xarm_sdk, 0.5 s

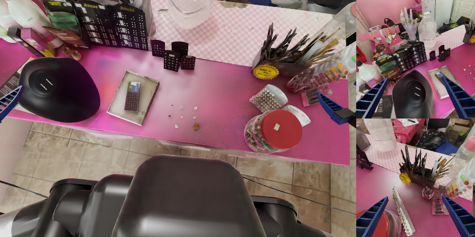R 342 -417 247, 75 30 -59, 37 -93 -1, 102. L 271 382 344, 83 -43 -36, -50 -86 -10, 102. Camera 134 -11 718, 21 2 -98, 8 -100 0
right.set_servo_cartesian([341.7, -416.6, 247.0, -179.4, -53.8, 21.3])
right.set_gripper_position(850)
left.set_servo_cartesian([271.1, 382.2, 343.9, -165.2, -68.0, -43.7])
left.set_gripper_position(850)

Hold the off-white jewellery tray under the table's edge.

left.set_servo_cartesian([317.9, 260.1, 255.7, -159.9, -41.3, -78.8])
